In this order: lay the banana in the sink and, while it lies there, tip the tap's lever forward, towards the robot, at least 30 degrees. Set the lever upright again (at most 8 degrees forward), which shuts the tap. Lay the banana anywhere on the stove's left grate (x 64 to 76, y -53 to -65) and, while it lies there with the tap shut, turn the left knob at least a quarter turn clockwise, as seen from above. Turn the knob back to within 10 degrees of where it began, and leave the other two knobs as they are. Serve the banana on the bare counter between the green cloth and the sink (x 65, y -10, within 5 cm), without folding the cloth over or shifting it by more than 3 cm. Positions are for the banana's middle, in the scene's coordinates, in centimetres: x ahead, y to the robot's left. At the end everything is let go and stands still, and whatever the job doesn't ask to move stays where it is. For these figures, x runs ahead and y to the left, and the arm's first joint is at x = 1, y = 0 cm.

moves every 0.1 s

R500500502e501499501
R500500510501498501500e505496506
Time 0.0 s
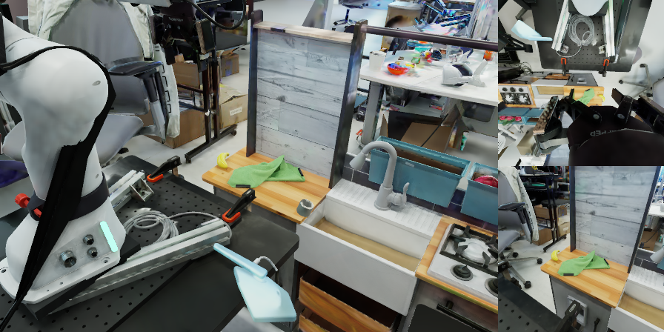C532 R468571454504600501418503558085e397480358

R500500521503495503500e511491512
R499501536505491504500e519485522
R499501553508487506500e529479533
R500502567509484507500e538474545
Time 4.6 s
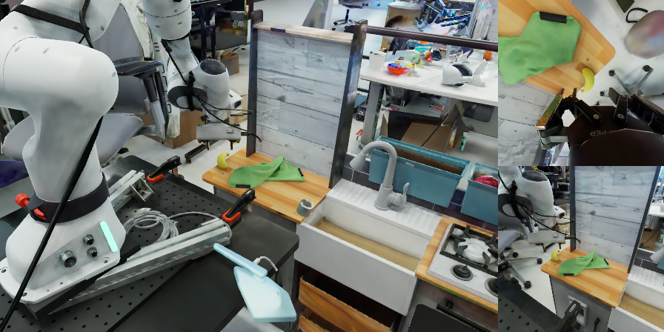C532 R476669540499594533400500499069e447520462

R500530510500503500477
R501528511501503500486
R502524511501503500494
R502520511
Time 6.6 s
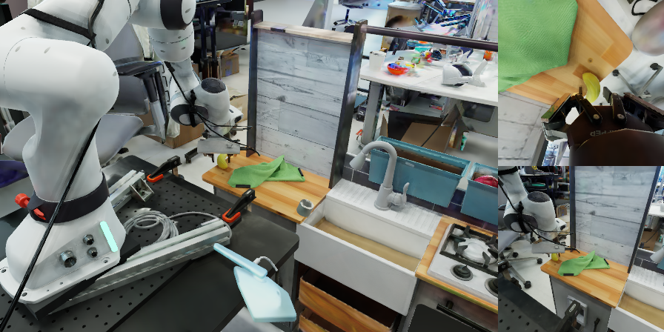C532 R476683545501594534400500503050e447535466

hold
hold
R500500500500500500460
R500500500500500500460
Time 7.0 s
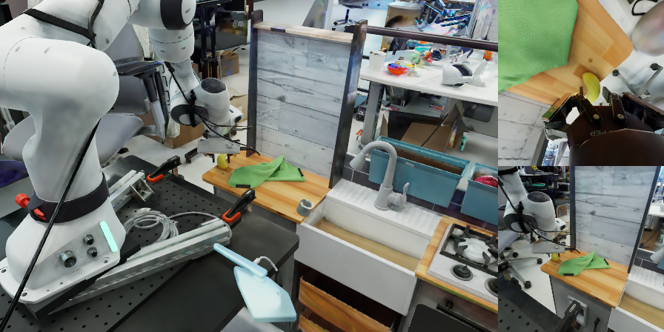C532 R476683545501594534400500502043e447535466

R500500500500500500460
R500500500500500500462
R500500500500500500470
R499500499500500500473
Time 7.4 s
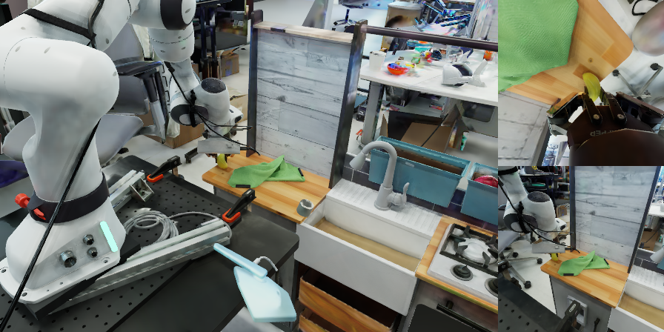C532 R477683545501594534400500502027e447534466

R499500499500500500473
R499500499500500500474
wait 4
R497486497
R495473494
R490454481498505501490
R484438468496511502490
R493439457494515503490
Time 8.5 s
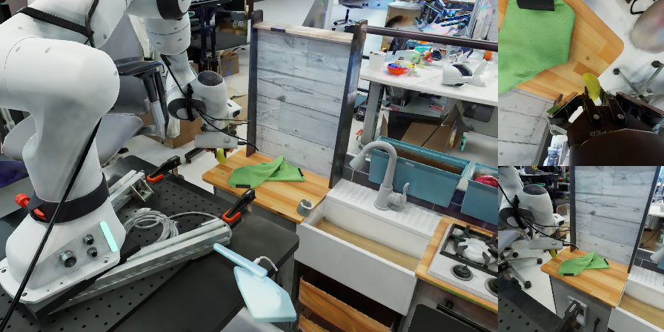C532 R476675543504594533400501508026e444528465

R504447450493517503490
R513458447493517503490
R522473447493516505490
R529483450494515505490
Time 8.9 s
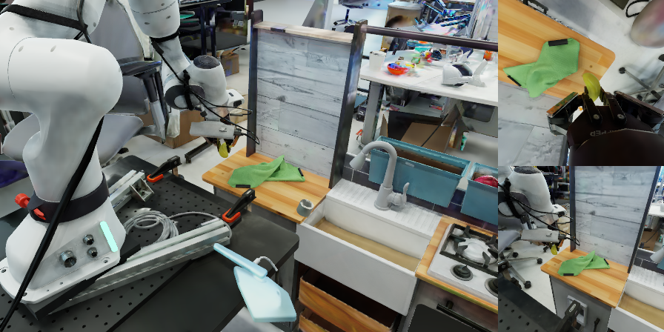C532 R482665532509596527403503524026e438517463

R532490454495514505490
R522492466496511505490
R521493469496510505490
R522493470497511505490
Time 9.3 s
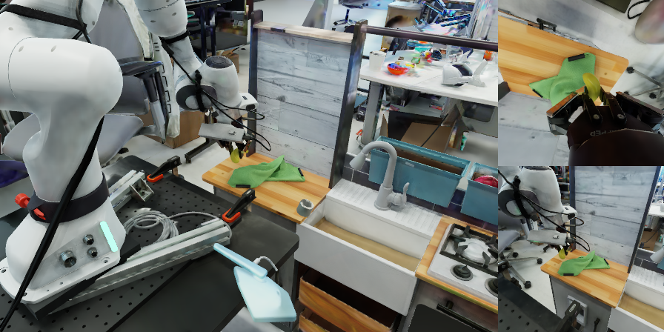C532 R492665523511597522406503535026e440515462

R527493467496512505490
R520493472497509505490
R522494471496509505490
R523495471496510505490
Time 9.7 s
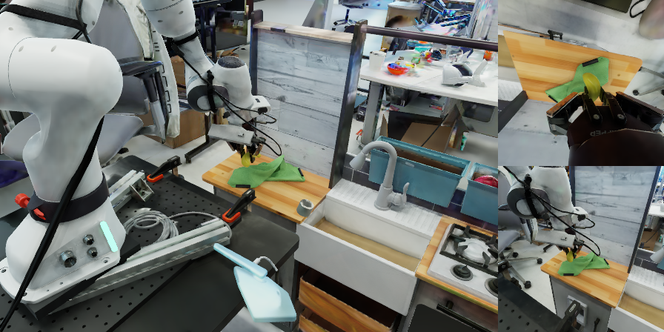C532 R502665516512598518411503545026e441515461

R528496468496511505490
R521496473497509504490
R523498472496510504490
R524500470496511504490
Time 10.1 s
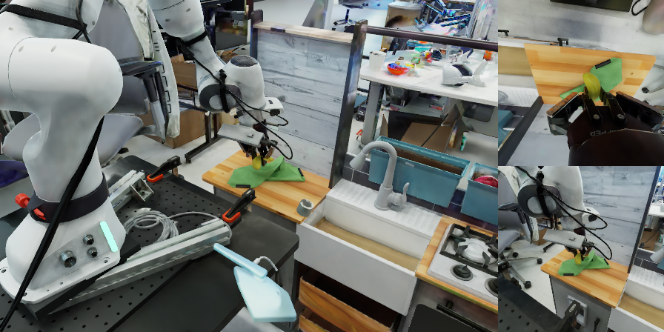C532 R511663509513598514415503553026e443515461

R530502467495512505490
R523502473496509504490
R526502473496510504490
R528503474497511504490
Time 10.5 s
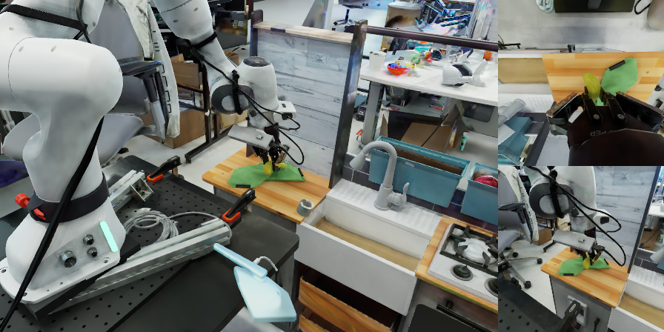C532 R519663501513599509421505561026e444515461

R533503472497512504490
R527504478497509504490
R530504477497510505490
R532504477497511505490
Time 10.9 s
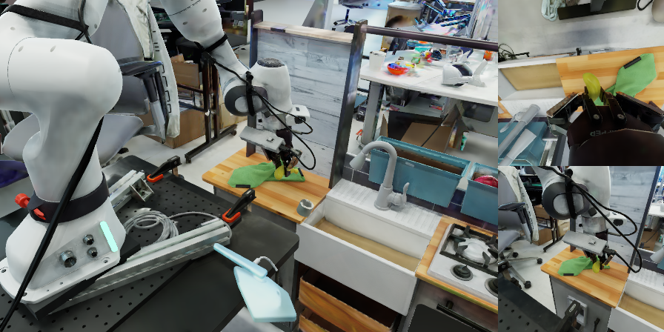C532 R528663494513599504428506569026e447517461

R536504474497512504490
R529504479497510504490
R530505477497510504490
R531506476497511504490
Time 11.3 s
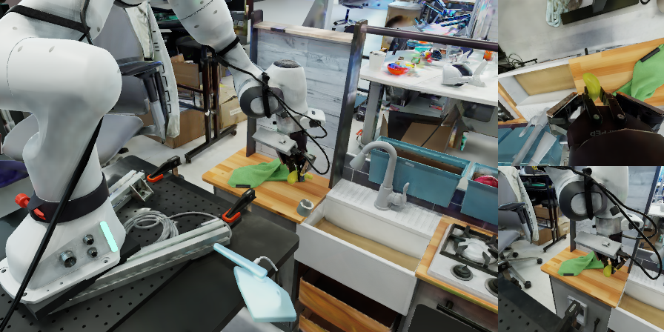C532 R538664487513599500435508575026e451521461

R536506473497513504490
R529505478498511504490
R532507478499512502490
R534510478500514501490
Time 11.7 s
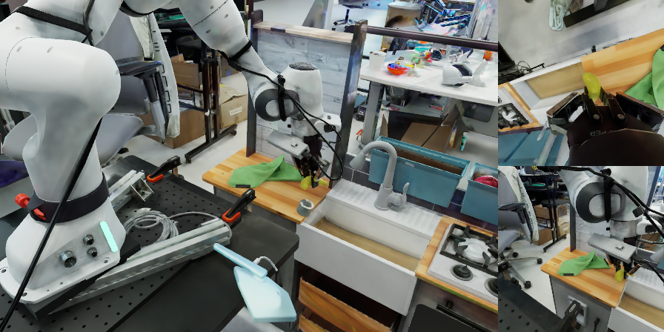C532 R548664481513599497444510582026e455524460

R537512476501516500490
R540516476503518497490
R543518476505519495490
R536516482506516495490
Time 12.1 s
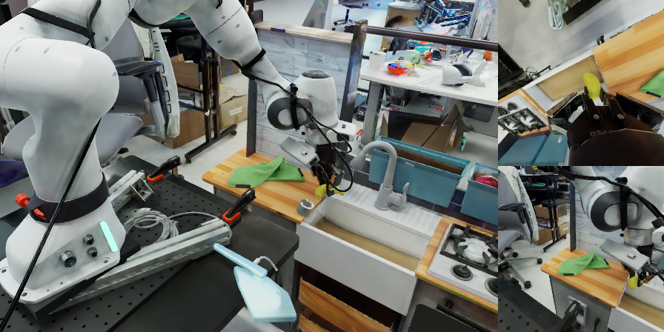C532 R559667473517598496458511590026e460530459

R536519485507517493490
R536521488509519490490
R539526489511521488490
R540531487511522488490
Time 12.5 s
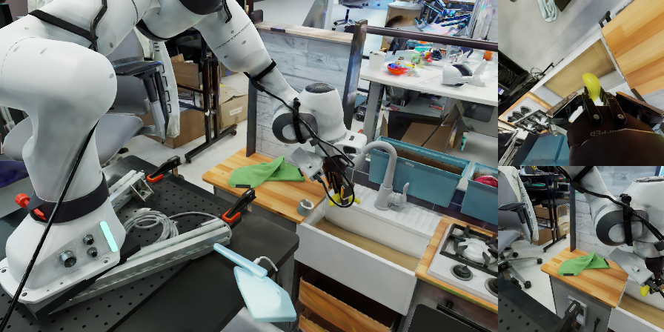C532 R569672469528596499475509597026e465537458

R531527490509516492490
R528532492508513493490
R527537496507511494490
R528543497508511494490
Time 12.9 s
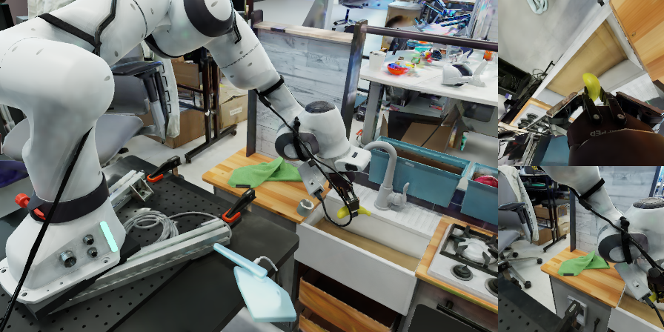C532 R576680466535594500488505599026e470547456

R522535498506509496490
R519539499505506497490
R516540501504504499490
R514539503504503499490
